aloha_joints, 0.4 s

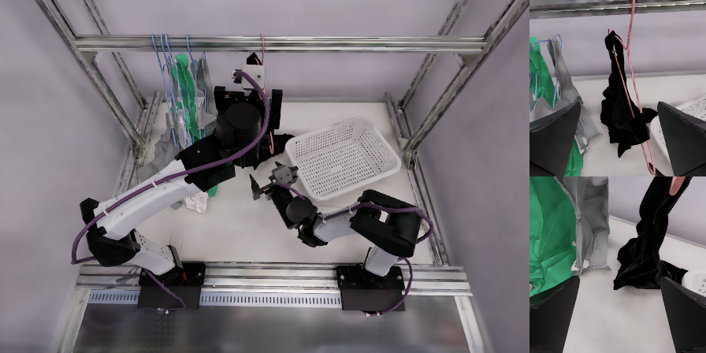R joints 64 97 30 77 35 -9, 276 22 198, 87 47 15, 47 -88 6, 88. L joints -62 83 96 -16 -60 -1, 310 51 463, 100 -3 -4, -3 -100 -3, 83. Camera -178 4 957, 50 2 -87, 2 -100 -1
[-1.079, 1.445, 1.669, -0.283, -1.039, -0.021, 0.94, 1.112, 1.688, 0.525, 1.335, 0.605, -0.164, 1.00]

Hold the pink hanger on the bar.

[-0.987, 1.641, 1.873, -0.242, -1.029, -0.004, 0.50, 1.117, 1.848, 0.662, 1.533, 0.625, -0.226, 1.00]
